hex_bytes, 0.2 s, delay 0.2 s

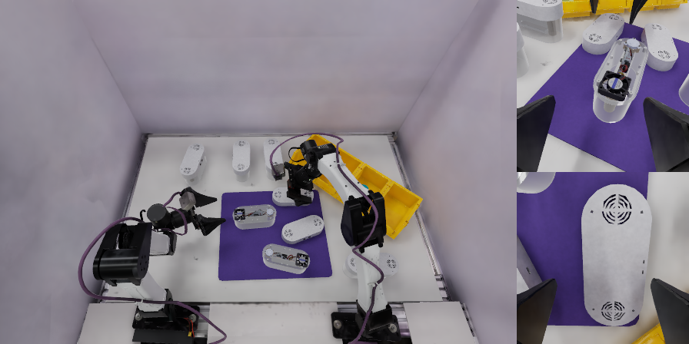R 131 920 507, -49 87 -4, -2 3 100, 90. L -150 865 413, 91 0 41, 41 -11 -91, 86. Camera 989, -1 84 55, 100 1 0

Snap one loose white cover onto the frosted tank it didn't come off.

7F980B80B80080080009F80C802802802806806152
